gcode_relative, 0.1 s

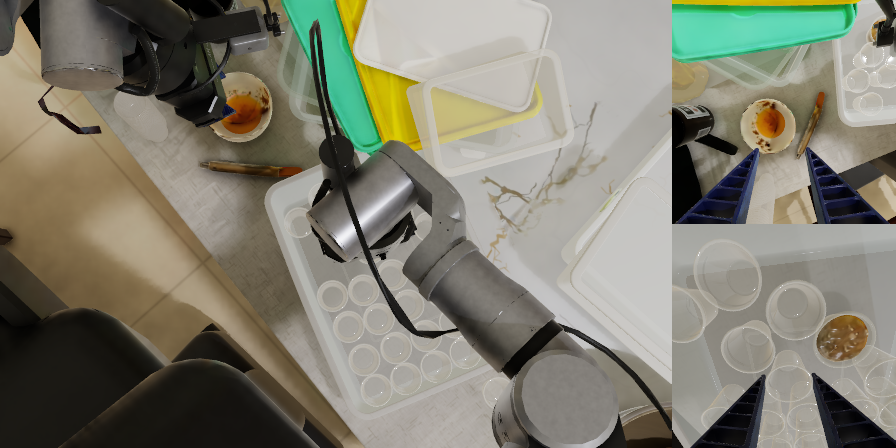R 315 34 43, 0 0 -100, 88 -48 0, 47. L 322 294 179, 29 -17 -94, -51 -86 0, 48. Camera 204 -4 965, 11 10 -99, 68 -74 0

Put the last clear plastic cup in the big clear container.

T1 G91 G1 X-1.9 Y-1.2 Z15.5 A-0.2 B0.3 C0.1 S46.6
T2 G91 G1 X0.0 Y0.0 Z0.0 A0.0 B0.0 C0.0 S47.0
